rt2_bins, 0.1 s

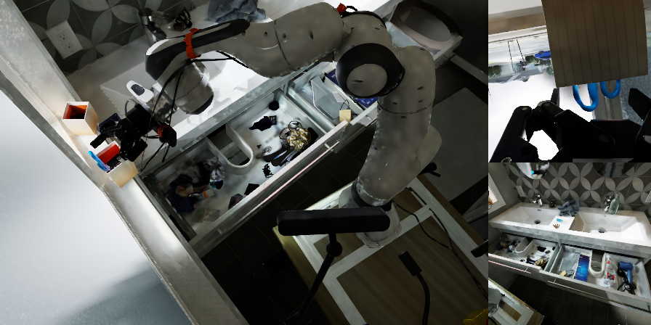R 379 660 243, -25 95 -17, -96 -22 17, 87. Camera -138 545 972, 39 -23 -89, -50 -87 1

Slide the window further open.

0 129 126 139 127 123 138 0
